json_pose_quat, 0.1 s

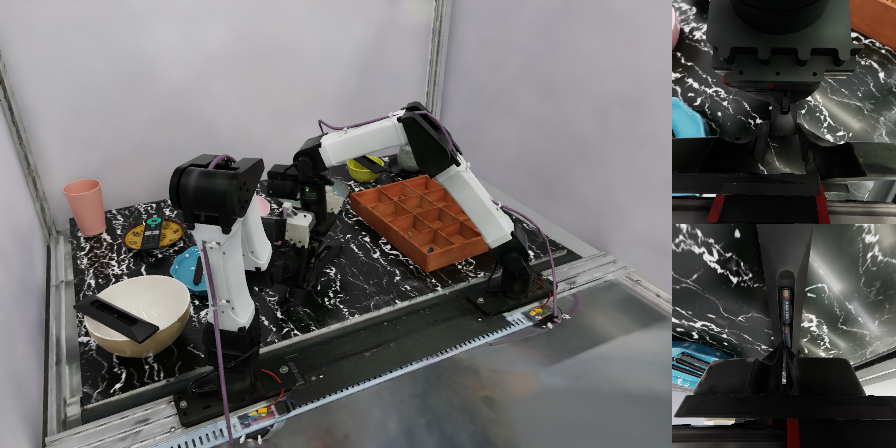R 275 47 35, 8 -8 -99, -77 -64 -1, 1. L 245 79 22, 57 -69 -46, -77 -64 1, 43. Camera -633 421 705, 78 -37 -51, -44 -90 0
{"right": {"position": [0.275, 0.047, 0.035], "rotation": [0.021, 0.904, -0.425, 0.052], "gripper": 0.001}, "left": {"position": [0.245, 0.079, 0.022], "rotation": [0.224, 0.774, -0.361, 0.470], "gripper": 0.043}}

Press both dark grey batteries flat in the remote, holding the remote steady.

{"right": {"position": [0.274, 0.046, 0.039], "rotation": [0.028, 0.904, -0.424, 0.055]}, "left": {"position": [0.245, 0.079, 0.023], "gripper": 0.030}}
